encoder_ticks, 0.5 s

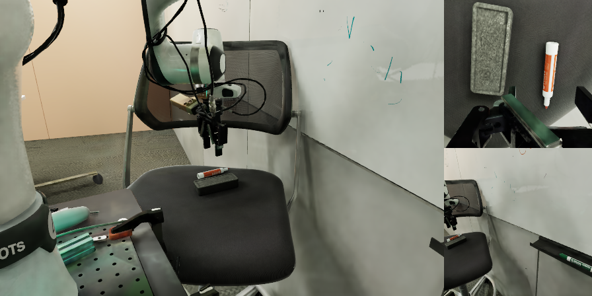R joints 30 38 12 -111 -17 150 49, 468 415 14, 4 1 -100, -9 100 0, 69. Camera 108 -356 347, 42 83 -36, 89 -45 0
2386,2484,2180,789,1850,3754,2605,69

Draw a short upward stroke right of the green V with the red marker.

2398,2489,2170,802,1837,3751,2623,70
